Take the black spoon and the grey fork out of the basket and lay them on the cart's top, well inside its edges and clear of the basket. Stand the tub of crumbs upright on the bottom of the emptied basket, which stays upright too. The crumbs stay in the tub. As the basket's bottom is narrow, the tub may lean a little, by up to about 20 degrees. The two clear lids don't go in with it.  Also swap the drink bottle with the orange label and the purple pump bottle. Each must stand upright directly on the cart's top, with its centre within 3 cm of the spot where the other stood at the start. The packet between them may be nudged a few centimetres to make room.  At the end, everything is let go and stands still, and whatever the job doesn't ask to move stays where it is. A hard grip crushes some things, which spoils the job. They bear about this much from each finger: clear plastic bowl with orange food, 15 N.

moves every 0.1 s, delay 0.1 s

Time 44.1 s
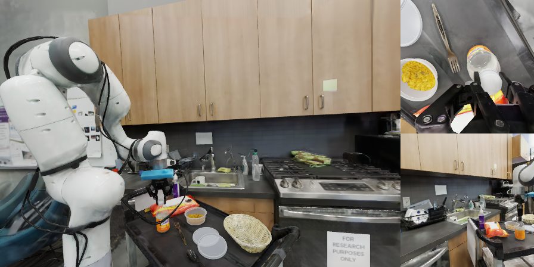C502 R448589445502600499400502493034e411455357

R499498499
R499498499
R499498499
R498498499
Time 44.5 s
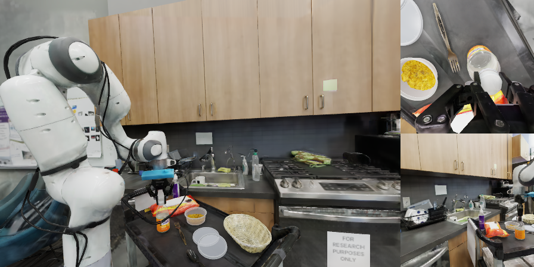C502 R449589445502600499400502491034e411455357

R497498500
R497498500
R497498501
R497499500
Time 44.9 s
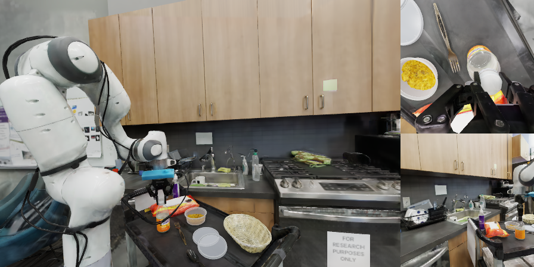C502 R449589445502600500400502491034e411455356

R498499500
hold
hold
hold
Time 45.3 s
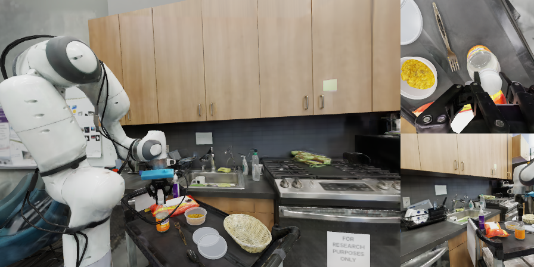C502 R448588445502600500400502491034e410455355

hold
R500501500500500501526
R500501500500500501526
R500501500500499500526
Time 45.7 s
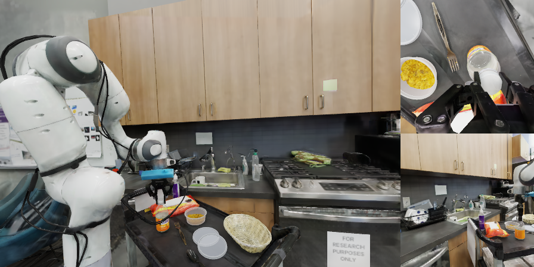C502 R448588445501600501400501491038e410455355

R500501500499499500517
R500501500499499500508
hold
hold
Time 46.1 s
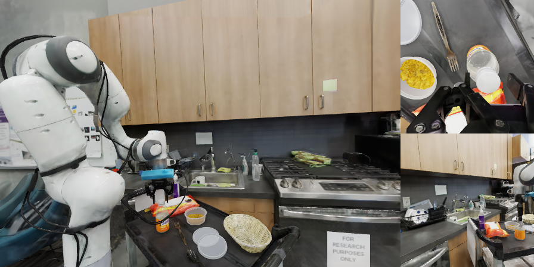C502 R448589445501600500400501491060e410455355

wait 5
R501484501500502500500
R501468502500503500500
R503454518501506500500
R505446534501509499500
